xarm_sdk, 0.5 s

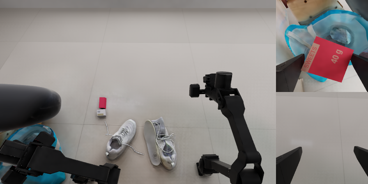R 358 -313 285, 77 0 -64, 0 -100 0, 86. L 44 472 313, 19 68 -71, 91 -39 -13, 72. Camera -87 34 954, 54 -1 -84, -4 -100 -2
right.set_servo_cartesian([358.1, -313.0, 285.0, 179.7, -50.1, 0.4])
right.set_gripper_position(850)
left.set_servo_cartesian([44.1, 471.7, 313.4, -169.7, -43.7, 59.4])
left.set_gripper_position(707)

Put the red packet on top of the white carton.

right.set_servo_cartesian([358.1, -313.0, 285.1, 179.7, -50.0, 0.4])
left.set_servo_cartesian([86.3, 450.9, 299.8, -172.4, -41.4, 47.0])
left.set_gripper_position(647)
